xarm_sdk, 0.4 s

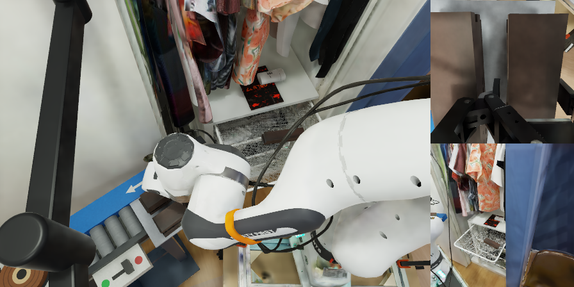R 397 -64 187, 1 0 -100, -61 79 0, 62. Camera 322 146 968, 1 -45 -89, -100 -2 0
arm.set_servo_cartesian([396.6, -64.2, 186.8, -179.9, 0.3, -142.6])
arm.set_gripper_position(595)

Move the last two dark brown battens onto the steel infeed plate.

arm.set_servo_cartesian([393.9, -64.8, 187.3, -179.9, 0.2, -142.5])
arm.set_gripper_position(649)
